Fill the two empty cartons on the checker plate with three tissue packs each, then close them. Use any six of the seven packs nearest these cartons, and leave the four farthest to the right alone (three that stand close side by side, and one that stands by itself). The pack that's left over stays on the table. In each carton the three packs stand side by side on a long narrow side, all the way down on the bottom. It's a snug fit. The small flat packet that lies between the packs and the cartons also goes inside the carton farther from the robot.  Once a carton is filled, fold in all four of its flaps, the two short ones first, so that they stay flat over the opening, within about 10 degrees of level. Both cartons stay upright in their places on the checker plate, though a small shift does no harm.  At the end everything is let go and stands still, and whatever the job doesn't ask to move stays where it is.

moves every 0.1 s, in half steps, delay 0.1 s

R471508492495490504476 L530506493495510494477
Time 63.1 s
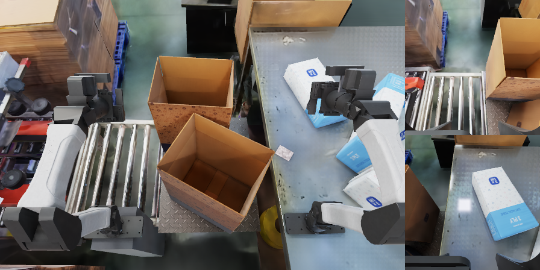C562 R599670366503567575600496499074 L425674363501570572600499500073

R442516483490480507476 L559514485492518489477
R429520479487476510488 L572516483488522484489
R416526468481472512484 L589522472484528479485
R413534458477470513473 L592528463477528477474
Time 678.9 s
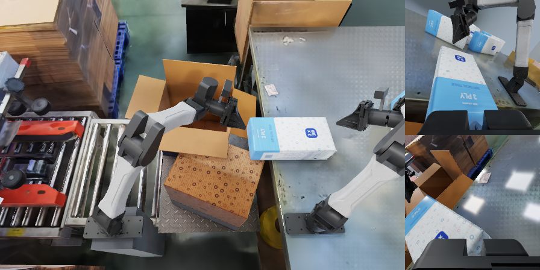C562 R631702366429552547570544557000 L542699362594516471480456413000

R511560469473468471500 L496528498496498508500
R503574475477474477500 L500554497496498508500
R496586481484482485500 L504580499496498508500
R484588485490488490500 L513594500496498508500
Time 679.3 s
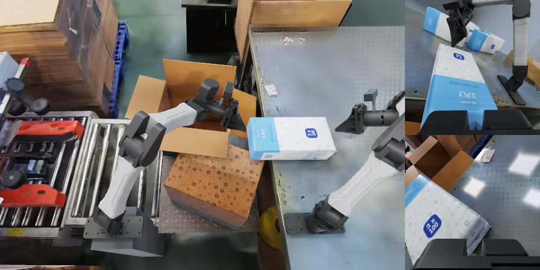C562 R632709364430562535567542561000 L542702362594517470481454413000

R477590490494492492500 L524592502
R472570499496494491500 L534556502
R470548507500494490500 L546518505508498497500
R469524506496496495500 L549484508514498492500
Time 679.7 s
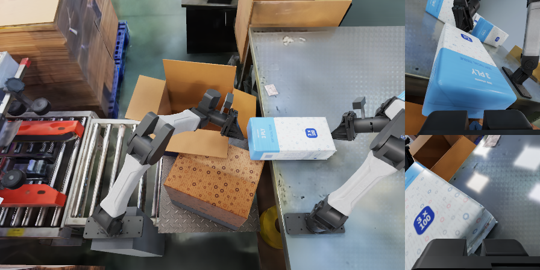C562 R628718361428563531565544561000 L543717360593520469483448416000

R467508500494498502500 L546466515519496488500
R458496491490500507500 L540462513517496490500
R449492489488500514500 L534464512516496491500
R439486486486500518500 L537450512519496488500
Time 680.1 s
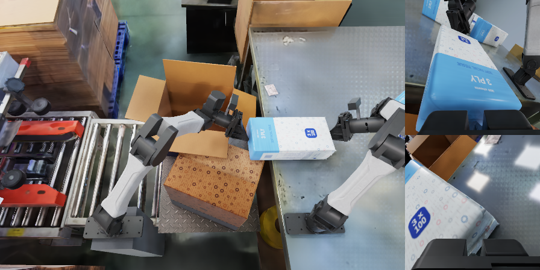C562 R626719362428563531565545561000 L547716360593519469481452414000

R431482482484500522500 L543432510522498486500
R427480480483500523500 L541422511522498483500
R421478479481500524500 L538410511524500482500
R419476479481500527500 L531408511520500483500
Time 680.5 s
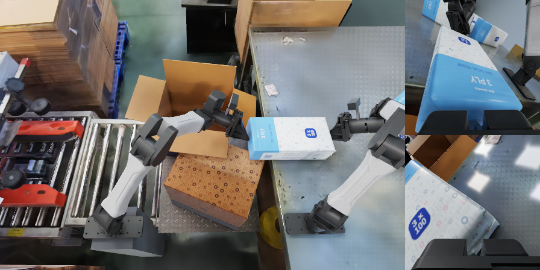C562 R626720362428562531565545561000 L547715360593519469481452414000

R413474478479498529500 L524404509516500485500
R405472477479498531500 L514398509512500489500
R397472477478498534500 L504392509507500490500
R389470476475498537500 L496386511504500492500
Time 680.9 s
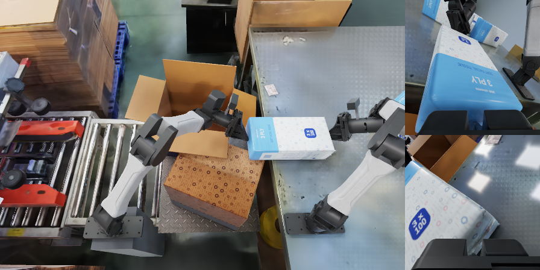C562 R625719362427562530565546561000 L546715360593519468481450415000

R385470474473498538500 L488380511503500490500
R382468474473496541500 L483376510503500490500
R381468472473498541500 L482372509503502488500
R380466471473498543500 L478378504503504488500
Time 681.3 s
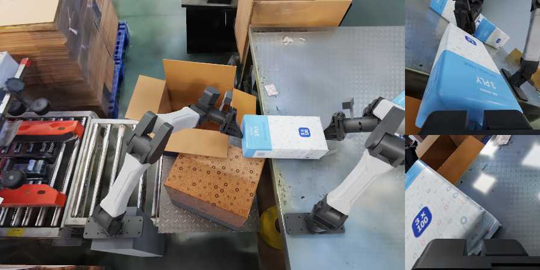C562 R618719362423558527560551561000 L539713363593521470487441420000

R378466472471498545500 L474388499500506487500
R379466473471498545500 L471404495497506490500
R379464473471498545500 L467416490493506490500
R379464473469500546500 L466422488491506492500
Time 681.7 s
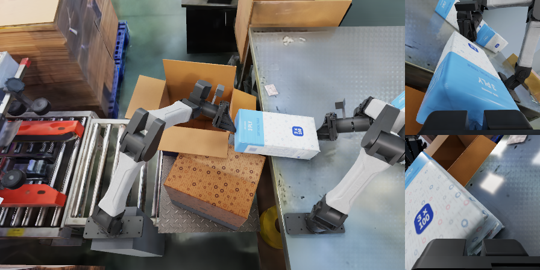C562 R611719361419555523555556562000 L533709367594519471489437423000

R381466475469500546500 L466424488491506492500
R386466479469502546500 L469422489494504492500
R389466479471502545500 L473418488494504492500
R398470482474502542500 L478426487497506490500
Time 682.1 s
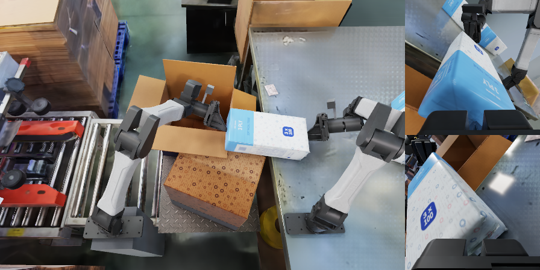C562 R602719361415549517549562562000 L524711369594518472493429430000

R405472484476502538500 L483434488499508488500
R412472486479502536500 L491444484500508487500
R419474486479502531500 L498450484503510488500
R435476487481502527500 L510460483509510488500
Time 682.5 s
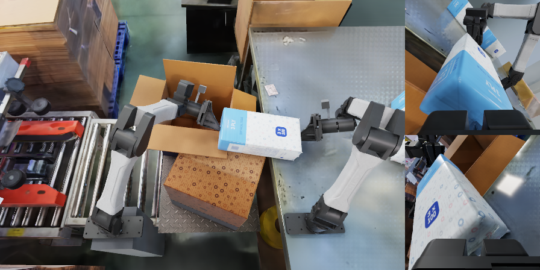C562 R596719360412544514543566561000 L518712370595516473495424436000

R449478489483504523500 L521468484513510488500
R456482488483504520500 L522480486513508490500
R458484487484504519500 L519492488510508493500
R462486486485502516500 L517492490508506494500
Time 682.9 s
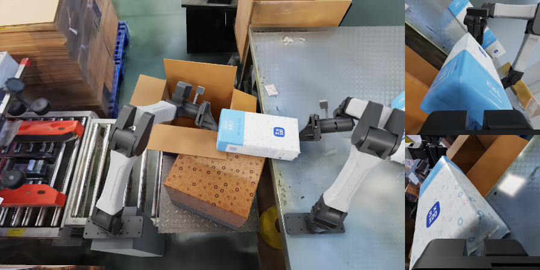C562 R595719360411544514542567561000 L517713369595516473495423436000

R465488487485502516500 L515494494506504495500
R470492487487502512500 L510494497506504495500
R475496487487502510500 L506490501505502496500
R480500487488502507500 L501490502
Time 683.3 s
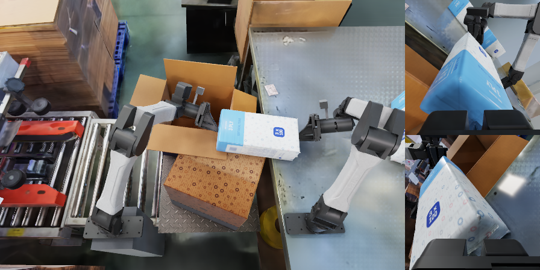C562 R595719360411544514542567561000 L517713369595516474495424436000

R486504485488500504500 L498490504502500496500
R494502485488500504500 L491490504
R501502484488500504500 L485488506
R505500484490500503500 L484484505
R508500484490500503500 L482482503
R511500484491498502500 L478482501
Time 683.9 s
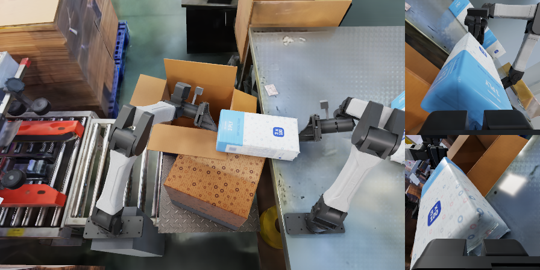C562 R596719359411543513542568560000 L516714370595515474495424436000

R516502488493498500500 L475480504
R514504489 L476480505
R510506490496496498500 L482476503
R504508489496496498500 L490474503
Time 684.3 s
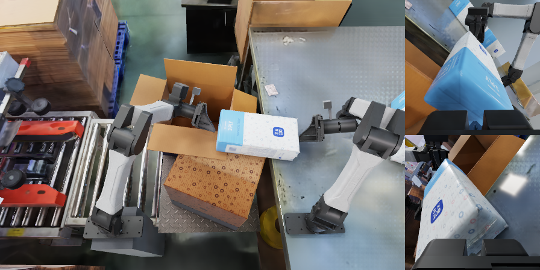C562 R597718359410542514542569559000 L513714370595515474495423436000

R503510490495496496500 L495472504
R501510492495496496500 L495472504
R501510492495496496500 L496472505
R501510492495496496500 L496472505
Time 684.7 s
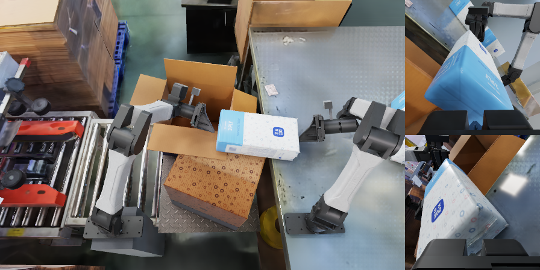C562 R598718359410542514541569559000 L513715369595515473494422437000

R501506494 L499472508
R500504497 L499474508506500498500
L500478507
L501482504
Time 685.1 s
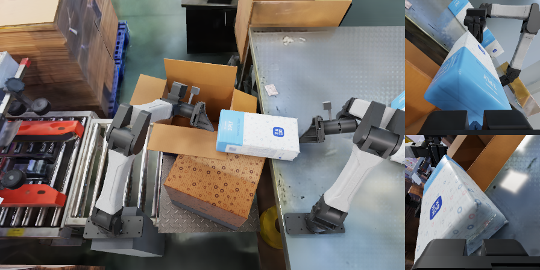C562 R598719358411543512541570558000 L512713370595515473494423437000

L501490502
hold
L500504500
L502504499
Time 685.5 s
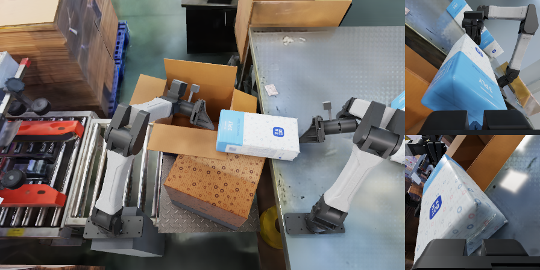C562 R598719358411544511542570558000 L512711370595514473493424435000

L502504499
L500504500
L500504500
L500504500
L502504499
L500504500
L500504500
R506500501502494493500 L497506502512500499500
R511502502505486484500 L494508505523500497500
R510502503509478476500 L496510505535500496500
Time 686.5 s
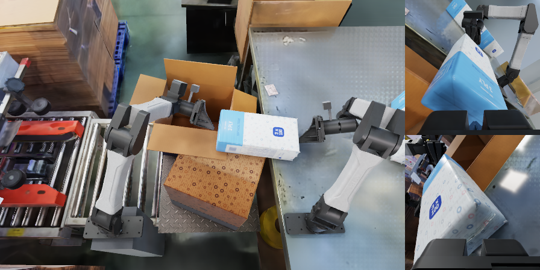C562 R599719358412545511542569559000 L512711370595514473492427432000

R501504502508474471500 L500510507540500497500
R493502500510470470500 L505510506543498497500
R494498505513470468500 L508514507544498499500
R497494512517472467500 L514520505546496498500
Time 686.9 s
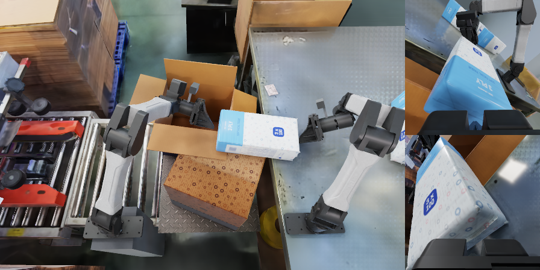C562 R598721358416554500542565564000 L512711371595516474489438422000

R500492517521472464500 L517520510549496498500
R494488522523482470500 L528516507539498498500
R484484525521490479500 L541508504529498498500
R478480524518498491500 L540502497522500499500
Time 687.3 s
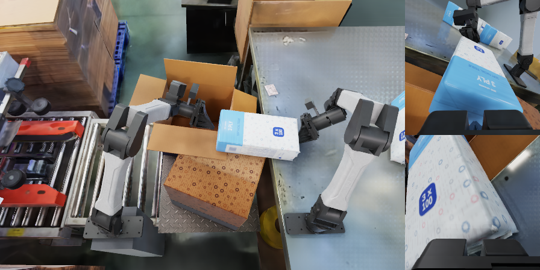C562 R596722358423564491540558571000 L513713372596518478489452413000

R473478518513502500500 L537502492516502498500
R465474514512504509500 L530500490512502499500
R458468514510504513500 L529496488510502497500
R450464513510504517500 L535482483512506496500
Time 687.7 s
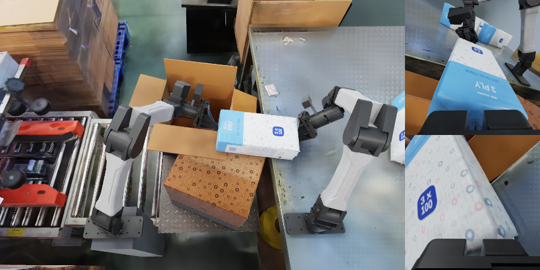C562 R595722359426566491541555573000 L516712371596519477487456411000

R442460513510504520500 L540470480514508492500
R441458515511504522500 L537462479514510492500
R436456516511502522500 L533452480514510489500
R430456518511502524500 L526452478510508490500
R424454520512500526500 L519452476504508492500
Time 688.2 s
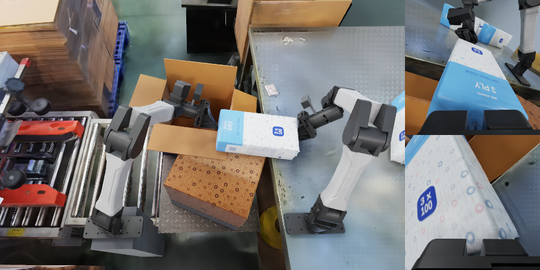C562 R595722359426566491540555573000 L516712371596519477487457411000

R414452522515498529500 L506452475498506494500
R405452524516496531500 L496454475494506495500
R396450529518494534500 L485458474488504497500
R390448531519494536500 L480460470482504499500
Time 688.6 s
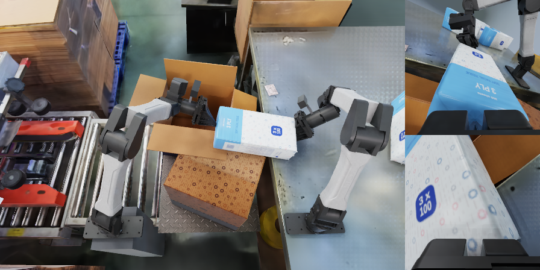C562 R591722359426566489537554575000 L514708373596518480490457411000

R387446533521494537500 L475462467479504499500
R384444533522492539500 L471462465476504498500
R380442533523492540500 L466468465475504497500
R379442532523490543500 L465472467474502495500
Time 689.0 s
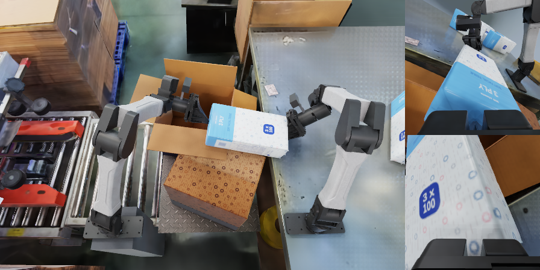C562 R583721361424564487530552580000 L506705374597519484496449414000

R377442530523490543500 L462478466472502493500
R377440530524488545500 L463480465472502493500
R377442530524488545500 L463478468472502493500
R376442531525488546500 L465476467472500493500
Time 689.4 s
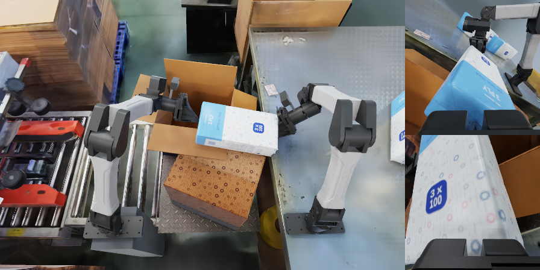C562 R574720363422561484521549585000 L496705376598518490503440420000

R375442530526486548500 L463476465471500492500
R375442530527486549500 L463478465471500492500
R375440530527486549500 L465478467471500492500
R375440530529484551500 L465480467471498492500
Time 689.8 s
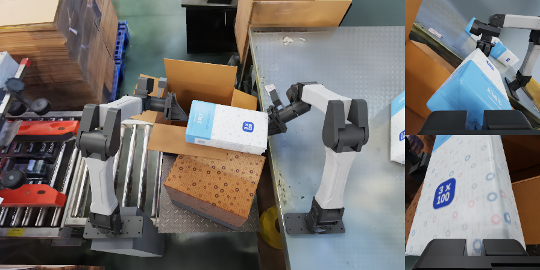C562 R564719364420557481510544589000 L486705377598517496509433426000

R375440530530484553500 L465480464470498490500
R373440531533482553500 L466480465472498489500
R375440530533482553500 L466480468472496489500
R373438531535480553500 L466480468472496489500
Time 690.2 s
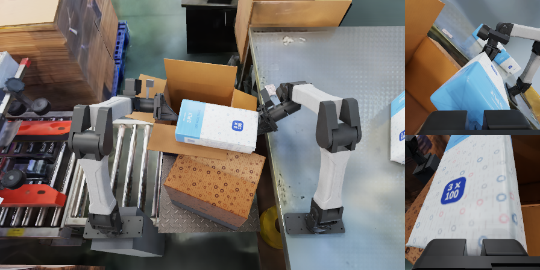C562 R554719365418553478500538592000 L476705378598517504516427433000

R373438528535480553500 L467478467474496489500
R372438527537478555500 L469478469476496488500
R374436525537478555500 L469480469476496488500
R374436525539476555500 L470482470476496488500
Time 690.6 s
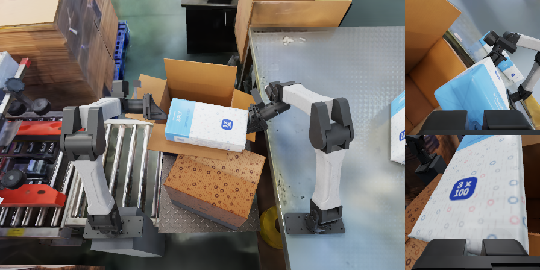C562 R544719367417550475489529595000 L466705380598518513522423440000

R375434524539476555500 L473484471478496487500
R377434523539474555500 L475484474482496486500
R383434521538476554500 L482490473485498486500
R388434517537476552500 L486496475486498485500
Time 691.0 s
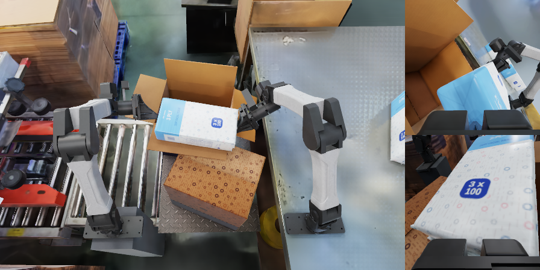C562 R535719369416546473479518596000 L456706381596519521527420447000

R398436512532478549500 L498500474486502485500
R406436511528480547500 L503502475489504486500
R423446511524484542500 L519504476492508486500
R437456510519488538500 L529514473492512486500
